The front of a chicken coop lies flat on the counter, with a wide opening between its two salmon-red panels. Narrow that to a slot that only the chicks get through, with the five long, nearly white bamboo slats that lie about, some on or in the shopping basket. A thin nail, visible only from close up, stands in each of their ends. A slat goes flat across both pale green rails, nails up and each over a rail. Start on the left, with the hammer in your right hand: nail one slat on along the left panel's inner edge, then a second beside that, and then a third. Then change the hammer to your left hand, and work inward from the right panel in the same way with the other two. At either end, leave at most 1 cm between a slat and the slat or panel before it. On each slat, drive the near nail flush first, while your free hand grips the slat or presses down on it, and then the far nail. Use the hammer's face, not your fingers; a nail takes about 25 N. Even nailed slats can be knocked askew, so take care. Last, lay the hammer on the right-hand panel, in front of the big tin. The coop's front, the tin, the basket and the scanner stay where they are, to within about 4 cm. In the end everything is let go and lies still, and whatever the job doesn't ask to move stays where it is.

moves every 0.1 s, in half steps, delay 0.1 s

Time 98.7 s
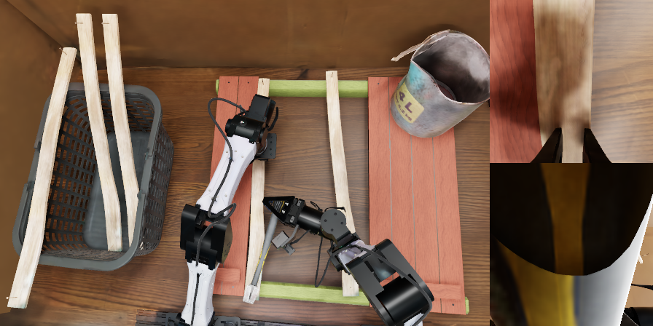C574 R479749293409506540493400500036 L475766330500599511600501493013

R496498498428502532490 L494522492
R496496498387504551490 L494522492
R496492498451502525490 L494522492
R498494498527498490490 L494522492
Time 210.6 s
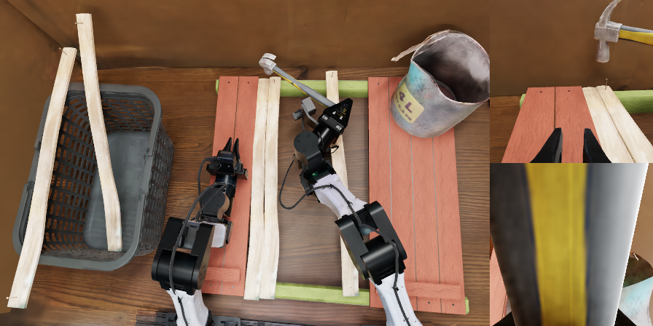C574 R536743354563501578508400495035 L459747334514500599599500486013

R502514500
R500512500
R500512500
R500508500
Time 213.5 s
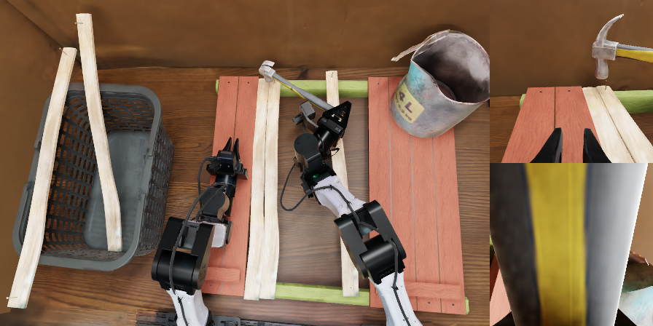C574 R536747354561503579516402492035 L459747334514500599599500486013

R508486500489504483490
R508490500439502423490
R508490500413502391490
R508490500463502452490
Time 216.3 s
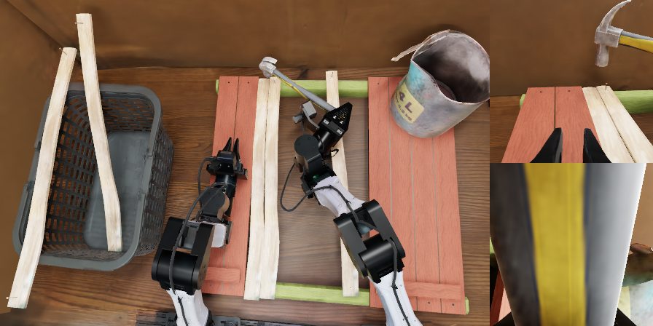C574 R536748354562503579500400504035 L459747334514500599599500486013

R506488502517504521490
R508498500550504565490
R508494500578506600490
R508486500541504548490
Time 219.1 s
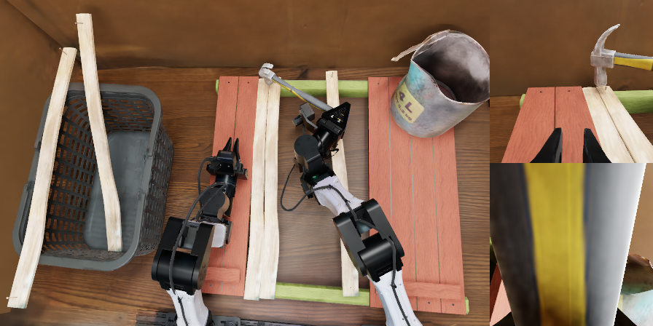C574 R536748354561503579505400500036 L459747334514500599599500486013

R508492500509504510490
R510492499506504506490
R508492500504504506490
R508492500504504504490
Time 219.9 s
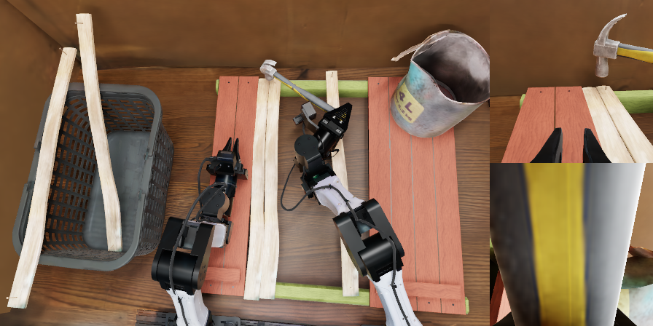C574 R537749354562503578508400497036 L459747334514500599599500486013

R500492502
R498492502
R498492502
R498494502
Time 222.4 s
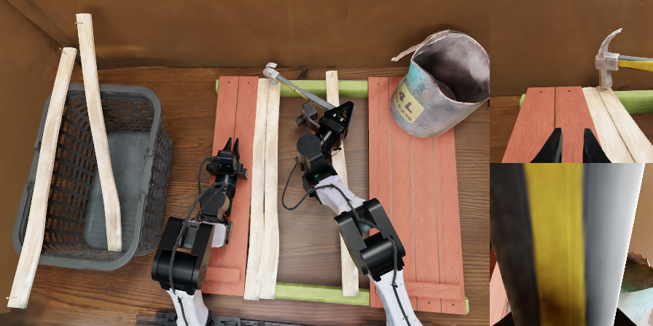C574 R538748354563502578506400498036 L459747334514500599599500486013

R498506498535500546490
R500506498481498479490
R500510498433498418490
R498510498405498385490
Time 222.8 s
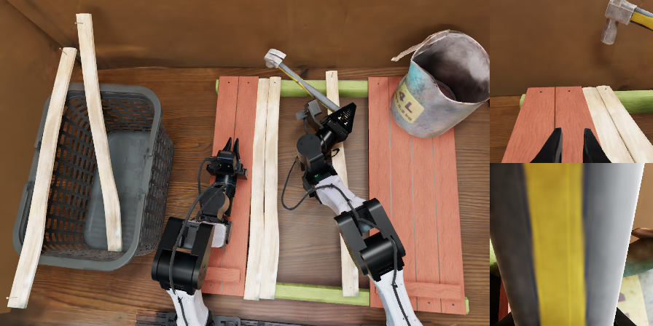C574 R538747354563502578517402488036 L459747334514500599599500486013

R498510498455498447490
R498510498511498515490
R498512498554500571490
R498514498580500603490
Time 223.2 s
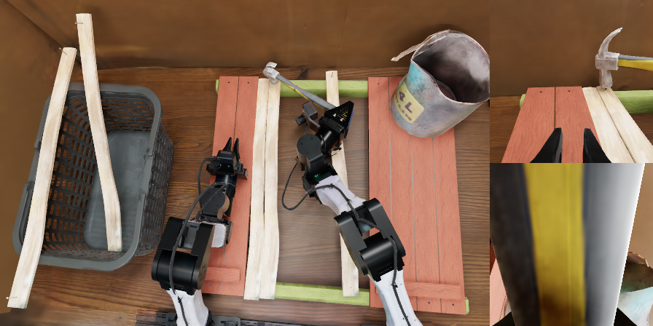C574 R538747354563501578506400497036 L459747334514500599599500486013

R498514498533498546490
R498512496479498477490
R500514496431498418490
R500516496405498385490
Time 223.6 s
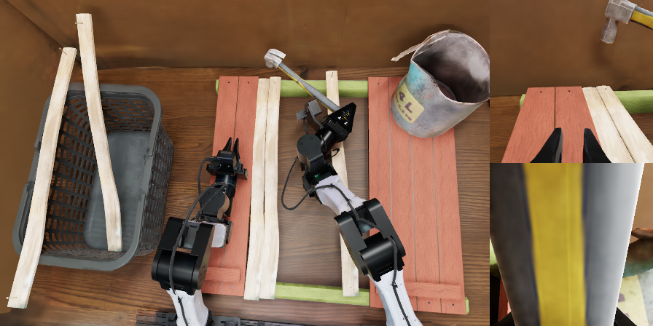C574 R538747354563501578517402488036 L459747334514500599599500486013

R498516498453498447490
R498516498509498516490
R498514498554500571490
R498512498580500603490
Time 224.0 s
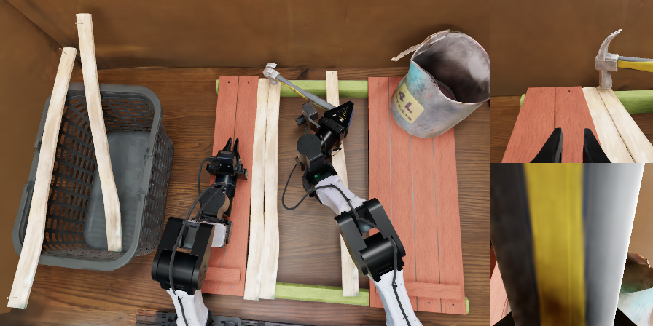C574 R538747354563502578506400498036 L459747334514500599599500486013

R500514498535500546490
R500514496481498479490
R500516496431498418490
R498518496403498385490
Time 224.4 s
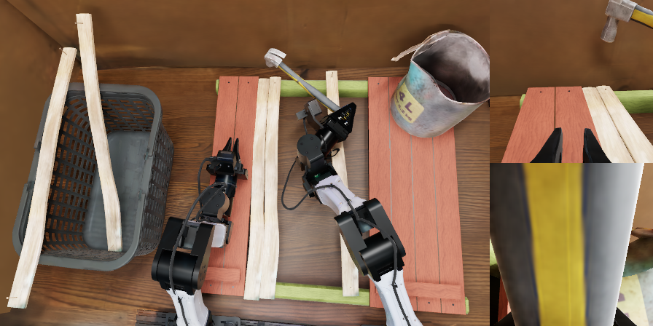C574 R538747354563501578517402488036 L459747334514500599599500486013

R498518498453498445490
R498518498509498514490
R498518498554500571490
R498520498580500603490
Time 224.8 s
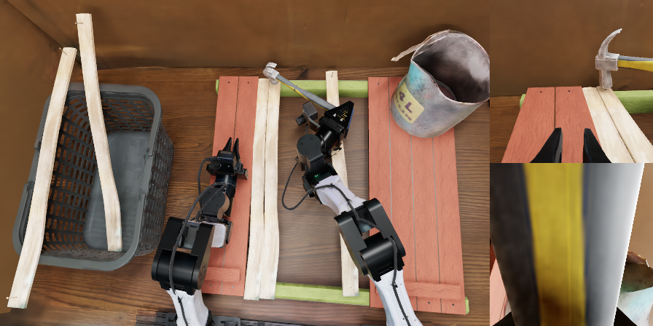C574 R538747354563501578506400497036 L459747334514500599599500486013

R498518496535498546490
R500520496479498477490
R500524496429498418490
R500528496401498384490
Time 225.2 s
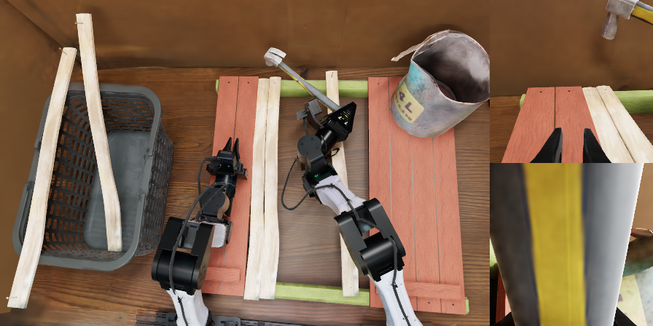C574 R538746354563501578518403486036 L459747334514500599599500486013

R498528496449498445490
R498526496505498514490
R498522498524498535490
R498518498522498529490
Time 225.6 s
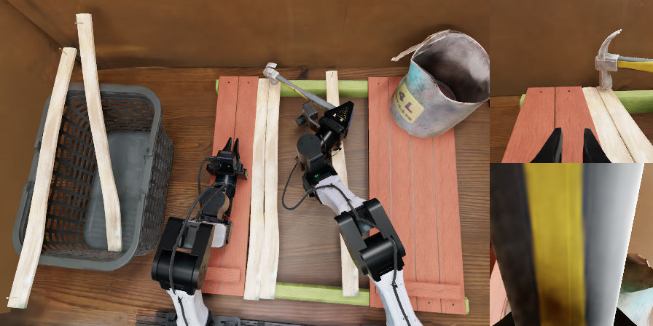C574 R538747354563502578504400499036 L459747334514500599599500486013

R498520496509498514490
R498522496
R500524496
R500524496
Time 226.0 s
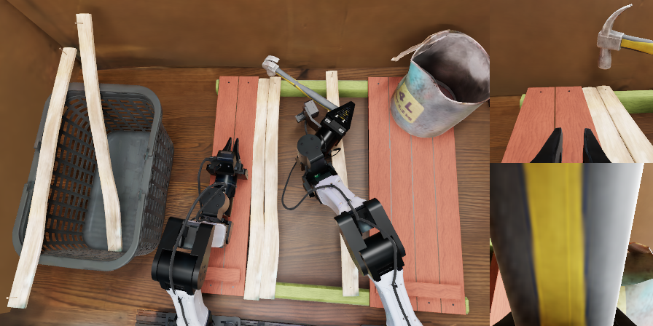C574 R538747354563501578510401493036 L459747334514500599599500486013

R500524496
R498520498
R498516500
R498512500
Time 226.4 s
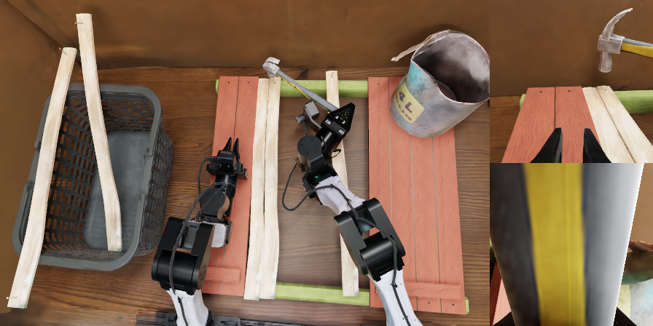C574 R538749354563502578510401494036 L459747334514500599599500486013

R498508500
R498504500
hold
hold
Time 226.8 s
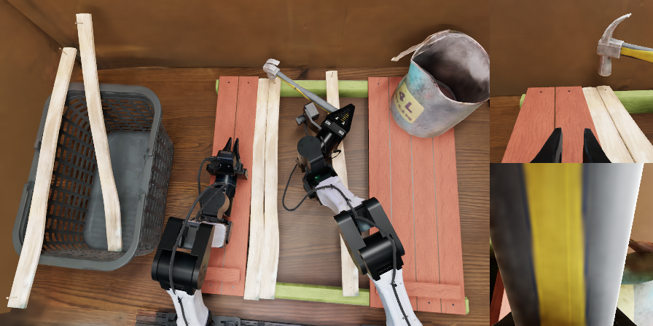C574 R538750354563502578510401495036 L459747334514500599599500486013

hold
R500502502501500510490
R502506504501502522490
R502496504529502550490
R500466506565506578490
R500450508534504532490
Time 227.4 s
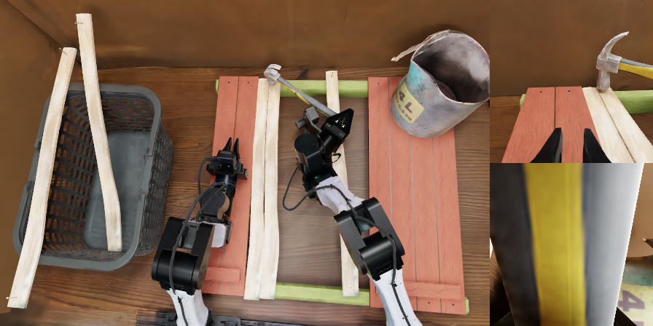C574 R538757353562510578523403495036 L459747334514500599599500486013

R502452506486500475490
R502458506441494419490
R502458506417492391490
R502456506467498452490
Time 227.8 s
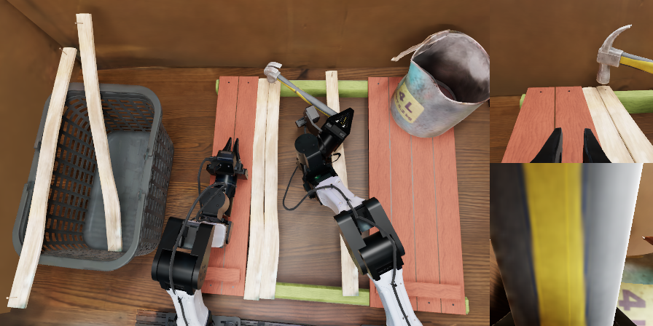C574 R538755353562509578507400505036 L459747334514500599599500486013

R504466504513504513490
R508492500548508559490
R506488500576510594490
R506480502539506544490
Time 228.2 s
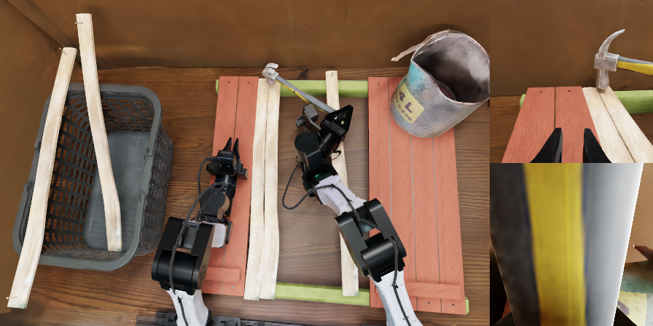C574 R538753354561509578520402496036 L459747334514500599599500486013

R506478502489502481490
R508484500441496421490
R508484500415494389490
R508484500463498448490
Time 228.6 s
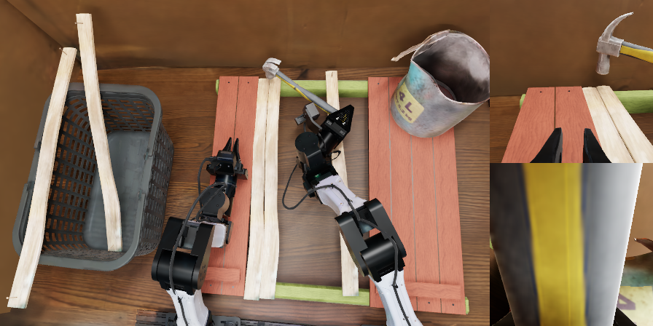C574 R538753354561508579504400507036 L459747334514500599599500486013

R508484500517504519490
R510496497548508563490
R510492499576512596490
R508480502539508544490
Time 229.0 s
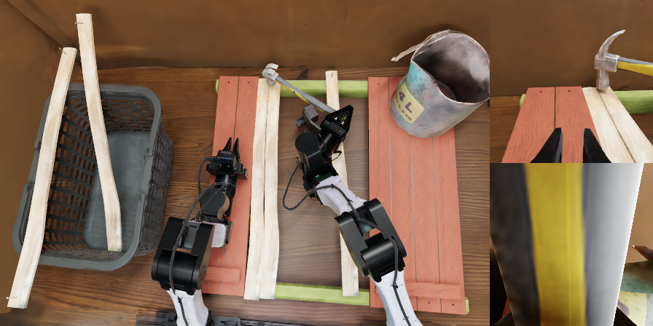C574 R538753354561509579520402495036 L459747334514500599599500486013

R508478504489502481490
R508480504441498421490
R506482502415494389490
R506480502463500450490
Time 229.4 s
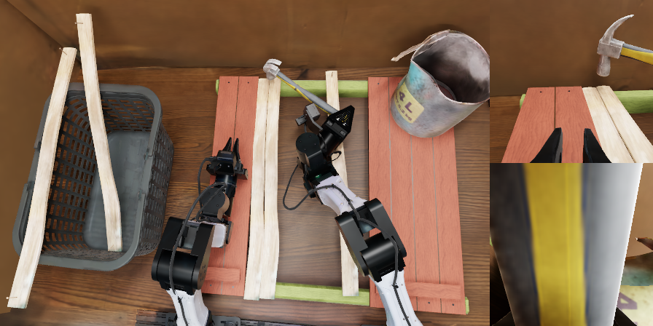C574 R538753354561508579505400507036 L459747334514500599599500486013

R506482502517504517490
R508496500517506525490
R508492500515506519490
R508486500513504513490
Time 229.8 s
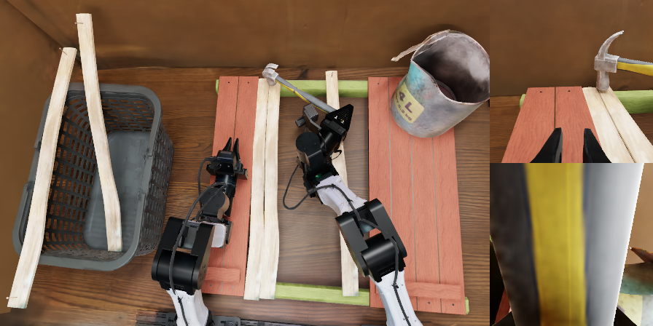C574 R538753354561509579509400504036 L459747334514500599599500486013

R508484502508504508490
R508484502506504504490
R508484502506504504490
R506484502506504502490
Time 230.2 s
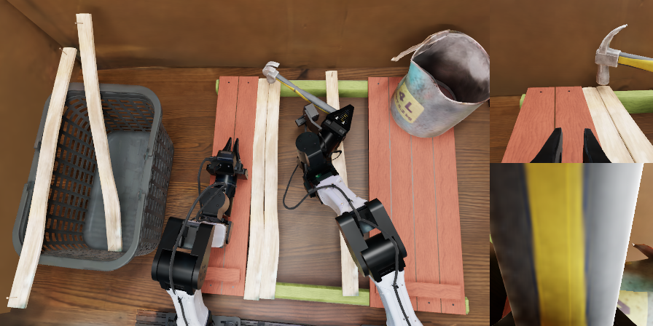C574 R538753354561509579511401502036 L459747334514500599599500486013

R506484500504504502490
R504486500
R502486500
R502486502
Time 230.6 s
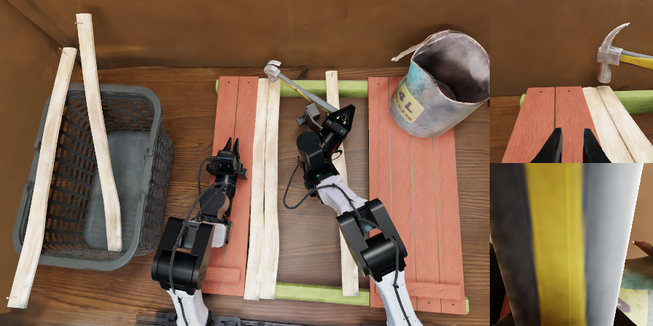C574 R539752354562508578512401501036 L459747334514500599599500486013

R500488502
R498488502
R498488502
R498488502
R498488502
R498488502
R498482502506498506490 L496486500498500502540
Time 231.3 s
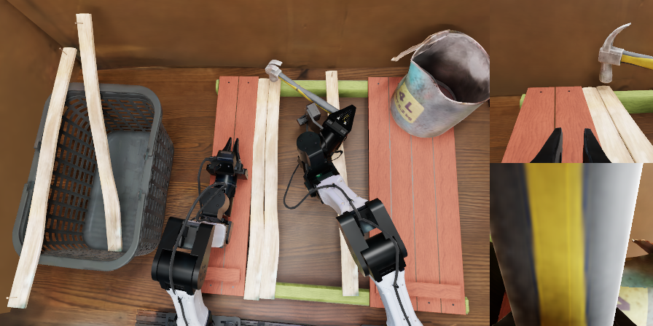C574 R539753354563508577511401501036 L459747334514500599599500486013

R498476502511498509490 L492472502496498502540
R500468496515494517490 L484438503496498502518
R501460488517490523490 L478398503500496502500
R503458484517486525490 L476388503504496502500
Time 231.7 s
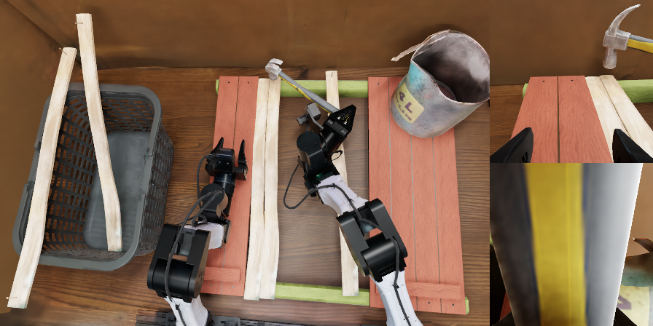C574 R539751353562508578516401498036 L457745334513510599599501487052

R505464476517480525490 L478382505506498504500
R504480472514476525490 L478384503502498504500
R504494468509472521490 L478378501502498504500
R499504476505476514490 L486394503508500504500
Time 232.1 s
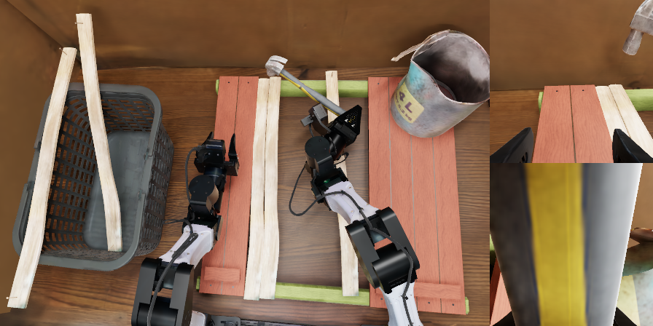C574 R541744350555508583529405489036 L453733334509516598600502490052

R497506476505474514490 L484396501508500504500
R496504472505470516490 L480406497500500504500
R498500464505466518490 L474388494500500504500
R496498474505474514490 L484392497510500503500
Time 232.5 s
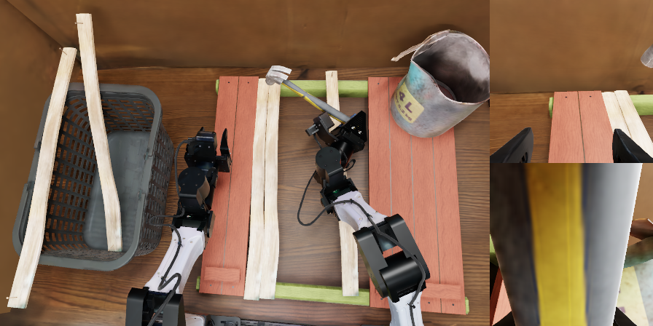C574 R543744346545508589538408489036 L449723334507522597600503492052

R494496474505472516490 L476396495508500504500
R494500468505470518490 L463414490498500504500
R496506462505466518490 L453404489500500502500
R496504462507464518490 L445398487504502502500
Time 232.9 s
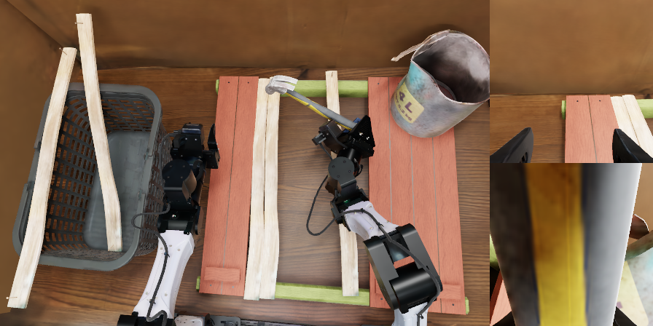C574 R544741342535507593548413488036 L442713333504527596600503495052

R494506462505462518490 L437410486504504502500
R492508460503462518490 L433426486500504502500
R490512459503460516490 L433440486500506502500
R488514459503460514490 L435446486502508502500
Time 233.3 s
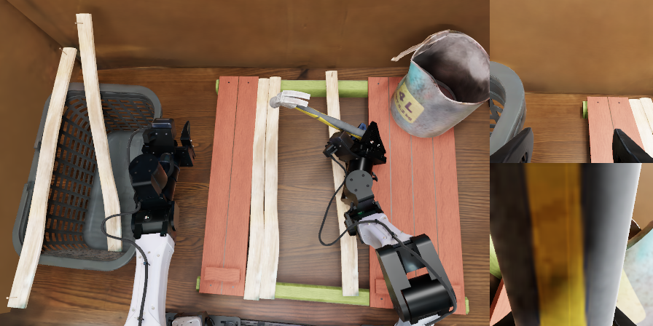C574 R546738337521503598559420489036 L429706331504532595600501496052

R486518459501460510490 L425454484500506504500
R482524467496468504490 L459462488502508502500
R480530467494466498490 L461470492502510502500
R482532463494462494490 L453486493498510502500
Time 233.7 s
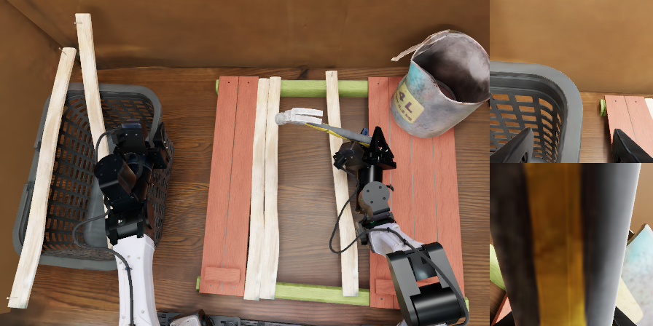C574 R546736334508499600566425494036 L417702329502533594600501498052

R485532457493458490490 L431492490494508502500
R482532465493466490490 L458492496496508502500
R476532463493464488490 L460498496498510502500
R476536459493460486490 L453504493498510502500
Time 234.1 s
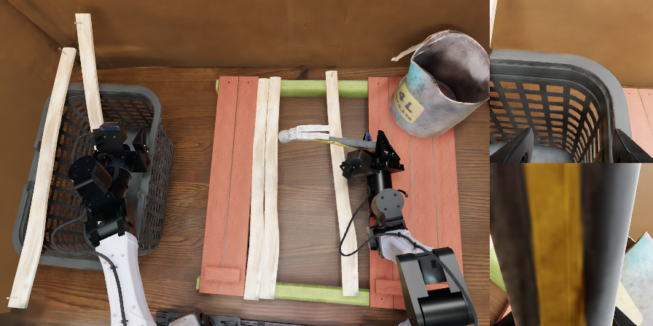C574 R546735331495496600567425501036 L406704327502537593600500498052

R481540453493456484490 L435512490494508500500
R481542449493452482490 L437522490494508500500
R475544443493448480490 L441526491494510502500
R471546448491452481490 L462520494496510502500
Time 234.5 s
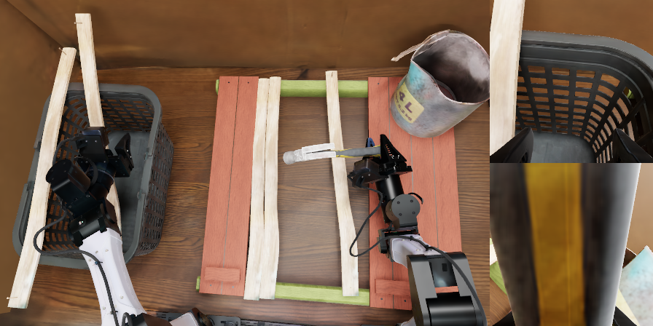C574 R548733327478494597563423510036 L393710325501542591600498499052

R469546442493448480490 L464522494498510504500
R470548436493444480490 L464524494498510504500
R472554430491438481490 L455532491496510502500
R470556428491438483490 L457536492496508502500
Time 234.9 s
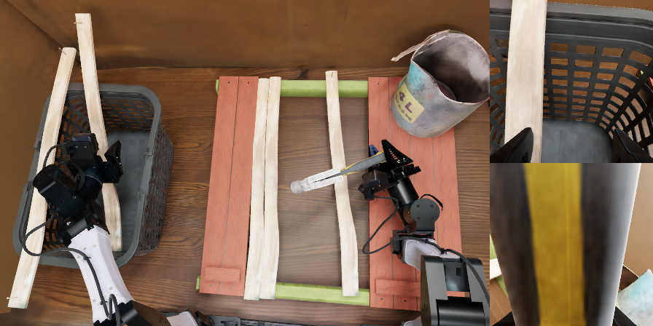C574 R548732323457492590555419519036 L385717322502546589600498499052

R466556436489448485490 L474520496498508502500
R466558440489452487490 L480512497500508504500
R471558444487456489490 L482510499500508504500
R481556449487460491490 L480512499500508502500
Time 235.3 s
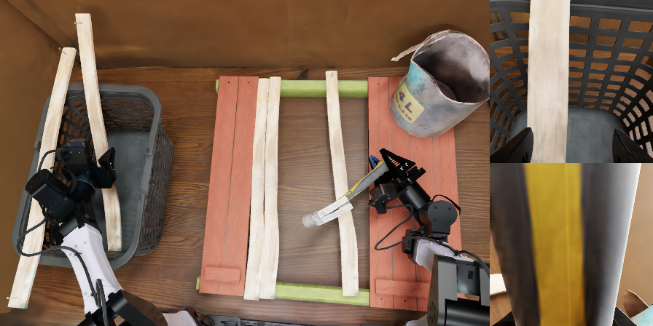C574 R546732316438493578544415528036 L380722321503548587600498498052

R481554457488466493490 L484510499500508502500
R482552461488468493490 L488502501500506502500
R486552463486470493490 L492496502502506502500
R488554463486470495490 L492494502502506502500
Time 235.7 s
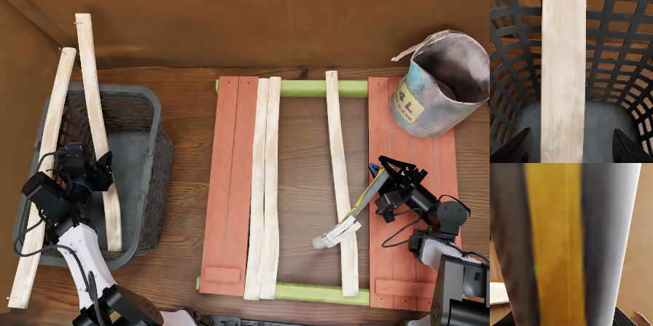C574 R545732312427495569536412532036 L377725320503550587600498497052

R490552463486470495490 L492498502
R488552465486470495490 L496496502
R488554465484472497490 L500494504
R488554471484480499490 L500490504
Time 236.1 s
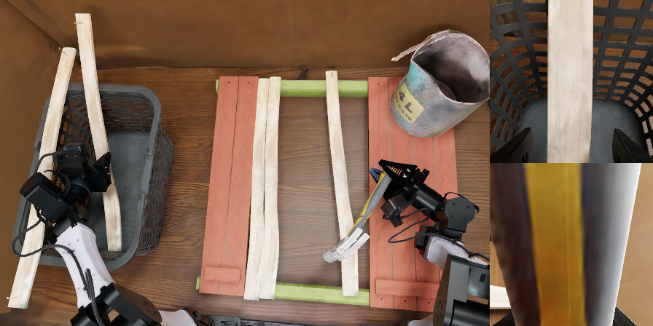C574 R545731309420496560529410534036 L376726320504550586600498497052

R488556475482486501490 L500490504
R491556481480490503490 L500490504
R495556484478494503490 L500490506
R495556486478494503490 L502492504
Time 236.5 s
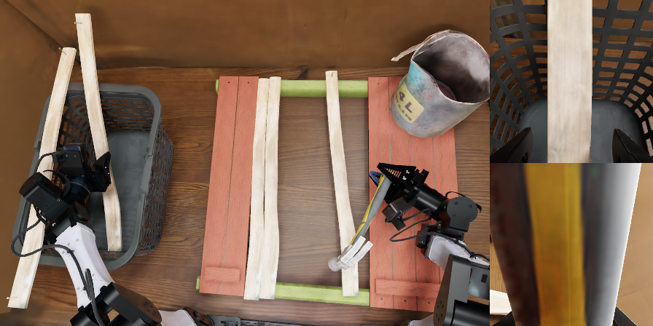C574 R545731308417497556526410534036 L376725320504550587600499496052

R495554488478496503490 L502496502
R495548488482496503490
R497542490486498503490
R497534490488498503490
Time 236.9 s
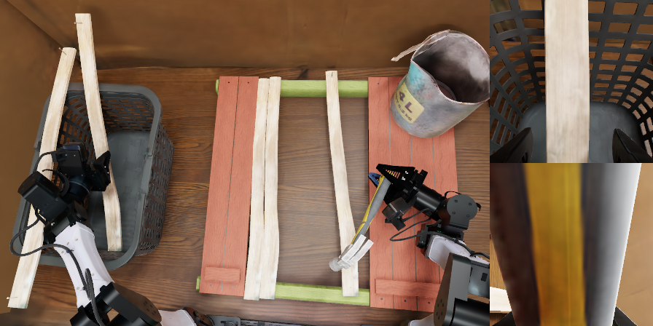C574 R545735308417499555526411538036 L376725320505549587600499494052

R497524490490498503490
R498512492494500502490
R498506494
R498502496
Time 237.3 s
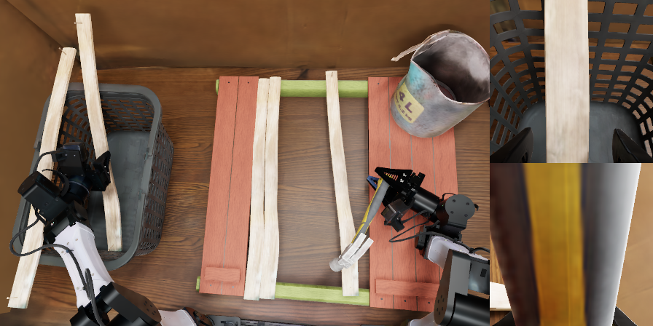C574 R544738306417501555527413542036 L376725320505549587600499494052

R500500500
hold
hold
hold
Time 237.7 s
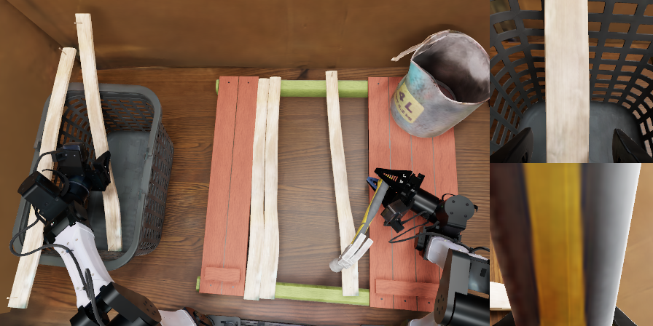C574 R544738306417500555527413542036 L376725320505549587600499494052

hold
hold
hold
hold
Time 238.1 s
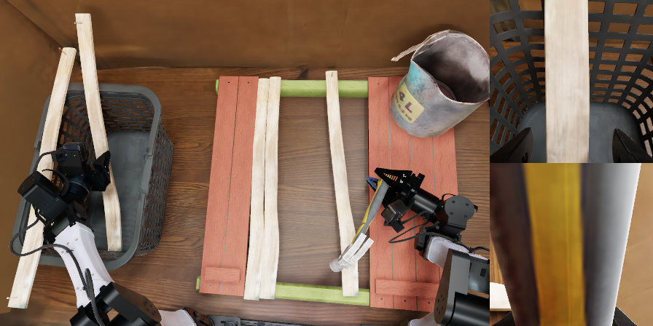C574 R544738306417500555528414542036 L376725320505549587600499494052

L498504506
L497508512
L497516522
L498516530498498500500
L498510526
L502506528
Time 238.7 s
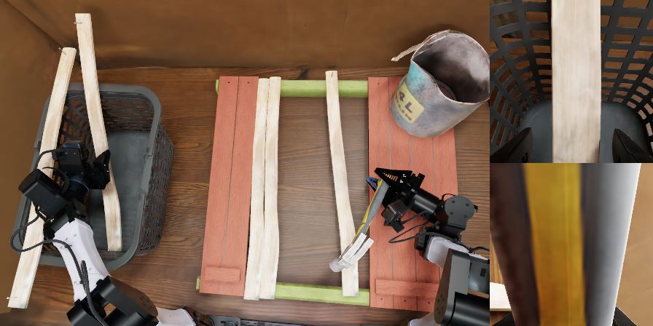C574 R544738306417500555528414542036 L374728323505550586600498495052

L504504528
L506506528
L505508524
L505504520
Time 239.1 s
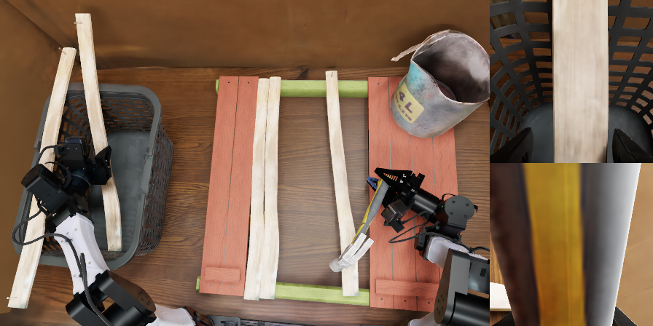C574 R544738306417500555528414542036 L374730325505550586600498495052

L505502522
L503502524
L505502522
L505502516
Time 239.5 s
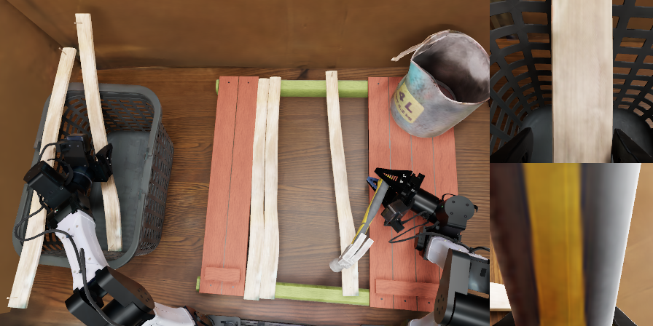C574 R544738306417500555528414542036 L374731327505551586600498495052

L505498512
L505496512502498502487
L505496512502498502487
L504500508500498500494
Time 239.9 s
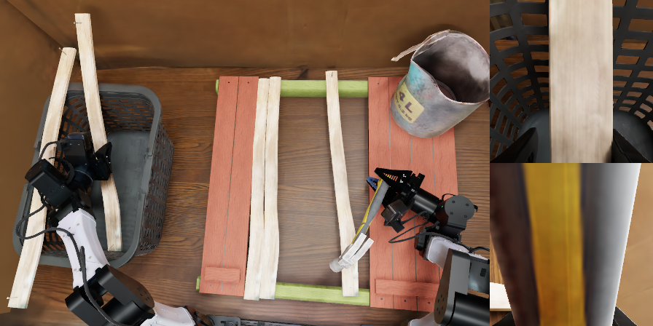C574 R544738306417500555528414542036 L375730329505550587600499495040

hold
hold
hold
L502500502500502500461
